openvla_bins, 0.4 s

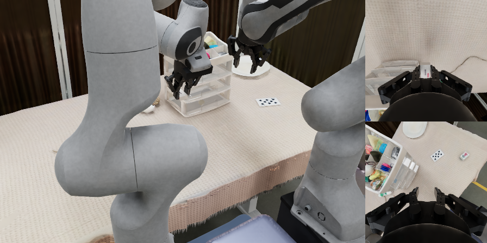R 197 -177 1111, -1 62 79, 87 40 -30, 46. L -3 -97 1181, -11 68 73, -87 28 -40, 29. Camera 734, 0 -82 -57

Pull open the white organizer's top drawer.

120 134 143 143 104 107 137 123 105 99 126 149 139 85
